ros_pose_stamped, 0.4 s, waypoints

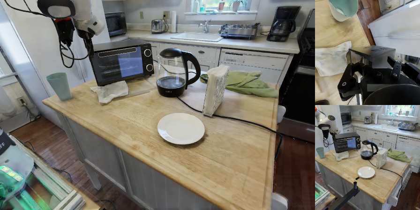R 538 191 210, 31 51 -80, 44 67 60, 88. Camera 17 -559 398, 70 46 -55, 52 -85 -4
pose: {position: {x: 0.5378, y: 0.1913, z: 0.2096}, orientation: {x: 0.267, y: 0.910, z: 0.306, w: 0.079}}
gripper: {position: 0.0878}

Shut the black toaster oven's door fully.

pose: {position: {x: 0.5529, y: 0.2052, z: 0.2079}, orientation: {x: 0.274, y: 0.913, z: 0.288, w: 0.086}}
gripper: {position: 0.0882}
